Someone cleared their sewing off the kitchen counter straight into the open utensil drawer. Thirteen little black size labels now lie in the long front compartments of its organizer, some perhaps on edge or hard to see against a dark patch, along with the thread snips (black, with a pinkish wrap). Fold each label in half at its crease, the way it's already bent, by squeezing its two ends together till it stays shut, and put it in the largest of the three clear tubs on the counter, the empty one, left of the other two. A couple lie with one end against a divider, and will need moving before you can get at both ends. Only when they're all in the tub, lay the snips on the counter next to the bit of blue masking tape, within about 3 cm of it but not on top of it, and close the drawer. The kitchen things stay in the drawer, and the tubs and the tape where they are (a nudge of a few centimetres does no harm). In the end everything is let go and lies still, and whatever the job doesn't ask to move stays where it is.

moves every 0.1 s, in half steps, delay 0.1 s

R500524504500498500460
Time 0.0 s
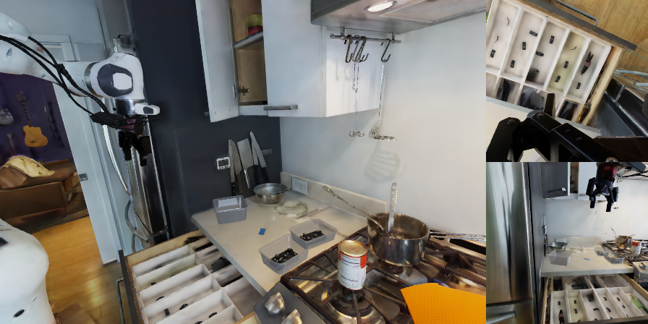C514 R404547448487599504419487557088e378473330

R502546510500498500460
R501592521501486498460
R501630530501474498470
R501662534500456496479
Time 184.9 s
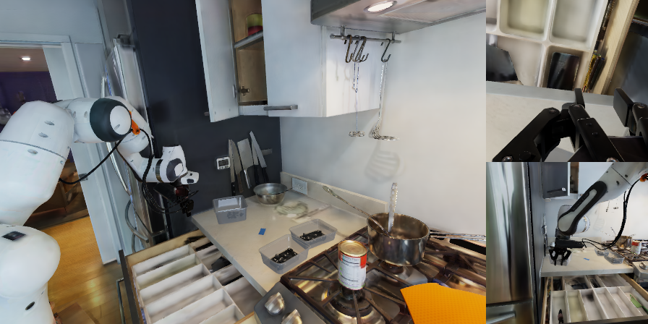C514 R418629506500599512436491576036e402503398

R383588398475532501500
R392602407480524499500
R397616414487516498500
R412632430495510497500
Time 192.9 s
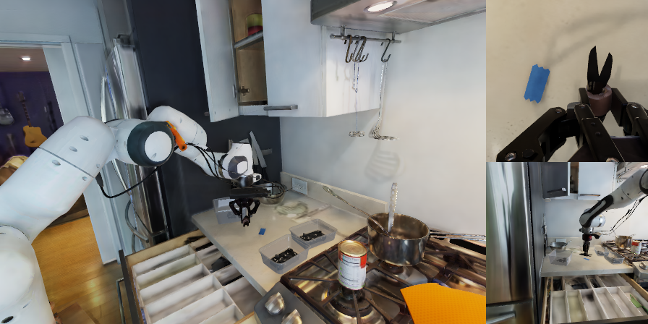C514 R496634486497600500400497497027e434520394

R536564522499498493490
R531538519500498491490
R528522516500498491490
R524512514500500491490
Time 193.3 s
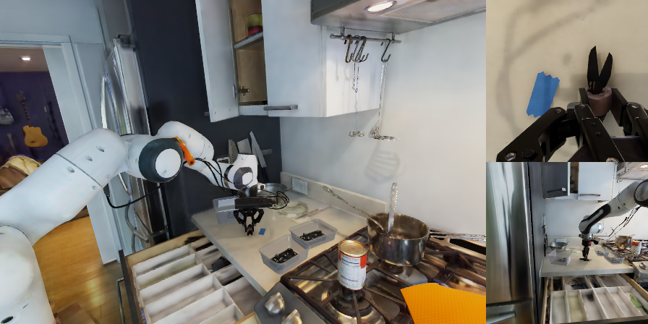C514 R497642487496600500400496497027e436529396

R522508511500500491490
R520508510500500491490
R518508509500500491490
R519508507500500491490
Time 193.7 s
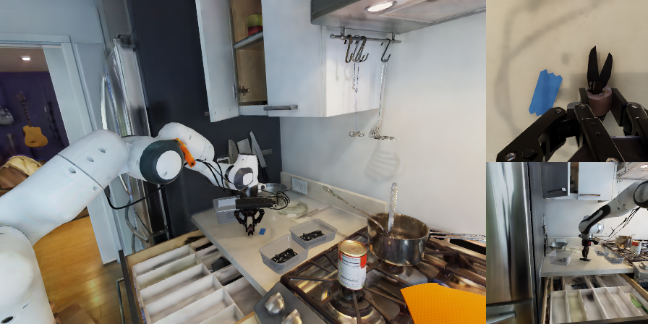C514 R498642488496600500400496497027e436530397

R519508507500500491490
R516508508499500493490
R512508508499502493490
R508506506
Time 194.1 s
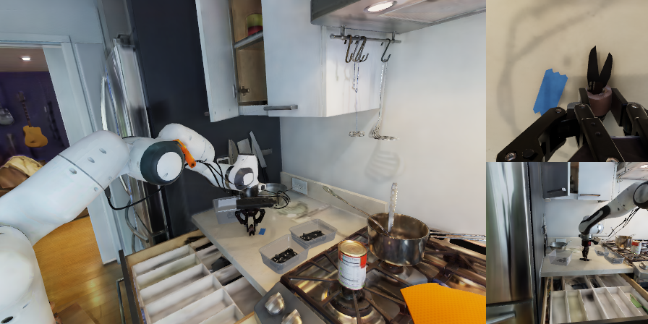C514 R499643488498600500400498495027e436531397

R505502504
hold
R503496499
R502496496
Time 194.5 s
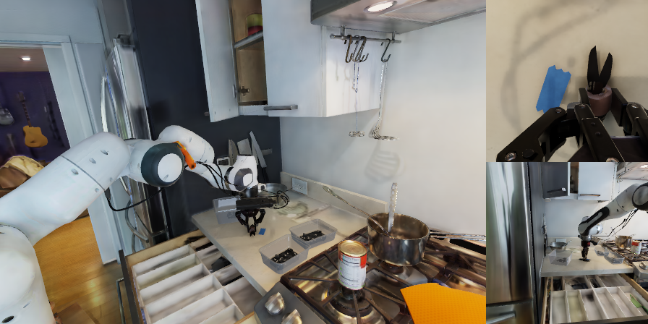C514 R500643489500600500400500497027e436532398

R500498496
R497500496
R497500496
R497500496
R496500498
R496500498
R497500496
R497498496499498502515
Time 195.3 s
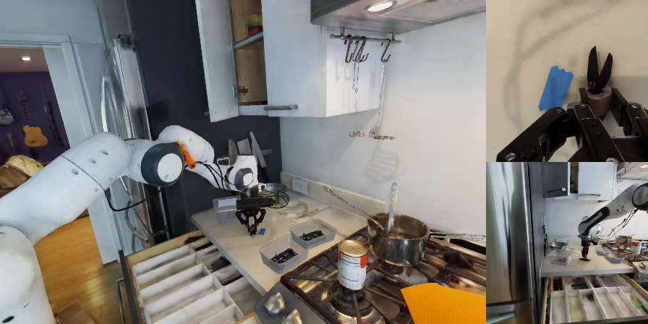C514 R500643489501600500400501497027e436532398

R496498498499498502515
R496498498499498502515
R497498496499498502508
R489476495
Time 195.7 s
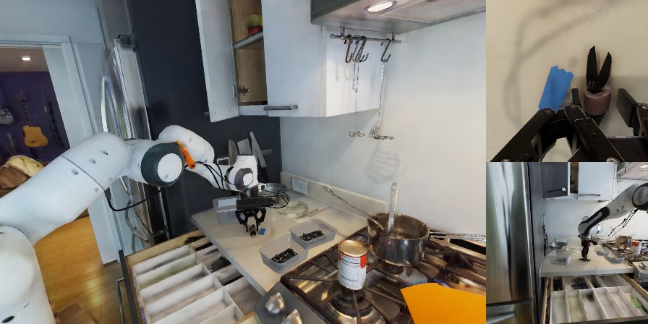C514 R500643489501600500400501497042e436531398

R482454491
R444430477
R406414461
R362418441
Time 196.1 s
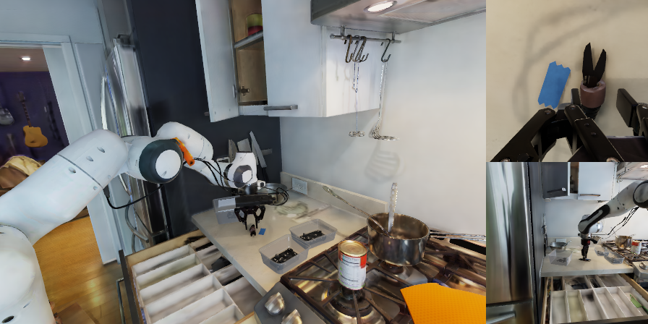C514 R497637489500600500400500496042e434525396

R333430427499502502500
R316450412500510500500
R309466403503516499500
R308480395504528497500
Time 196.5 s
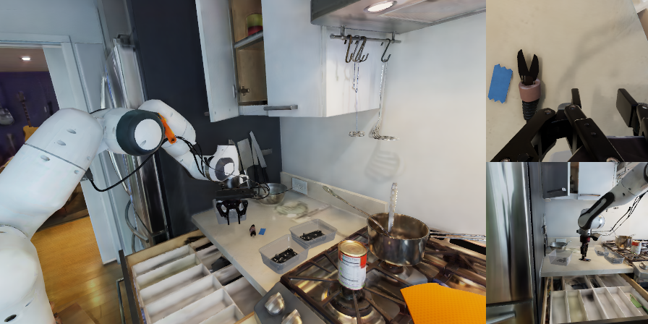C514 R474629483500600500400500498042e424507391

R311486394505536498500
R315492396508546497478
R317494400508552497478
R323500402509560495482
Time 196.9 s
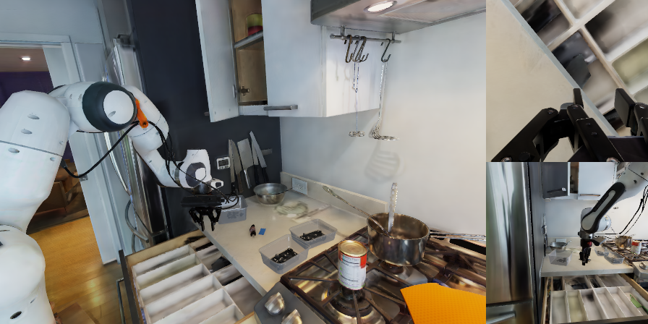C514 R447630472501600501401501517029e412493384

R326502404509564495491
R332508407512566495500
R335510409512568495500
R339516410512566495500
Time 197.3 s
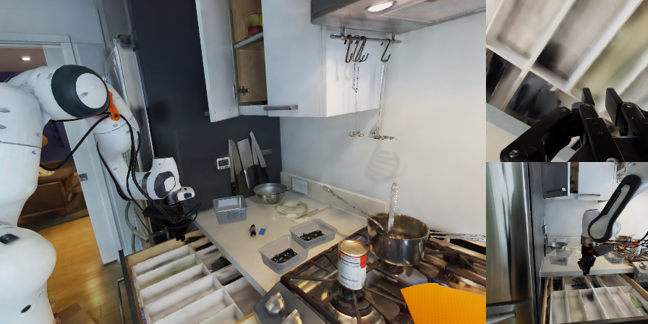C514 R420633462504600504412502547020e400486380

R342520414512564495500
R344526419510560494500
R345532422509558495500
R346542427510550498500
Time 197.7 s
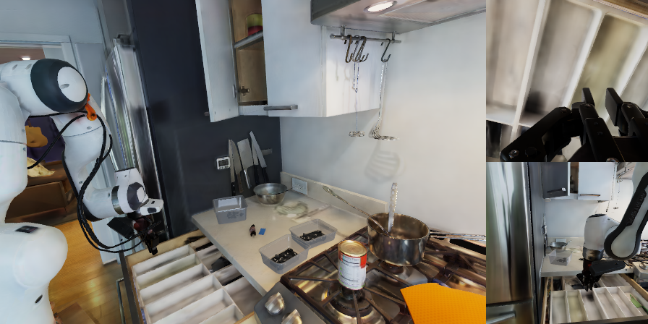C514 R395639451510599505430503572020e389484378

R349548431509544500500
R355566436507532499500
R359580442504522500500
R374602452503514499500
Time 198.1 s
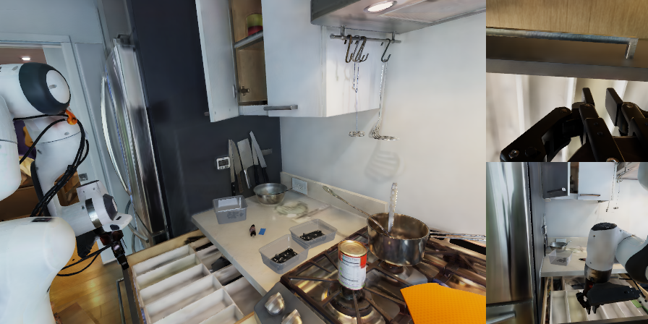C514 R371646441512599507444501583020e376487380

R388620461502508501500
R430626484
R462628504
R496606518
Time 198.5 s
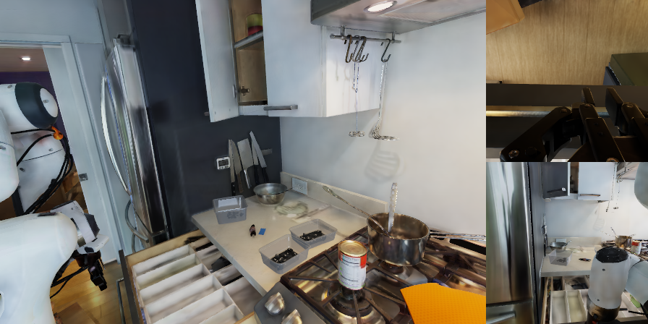C514 R355661435511599506445501584020e362496387

R512584526
R511552523
R505526518
R498510513
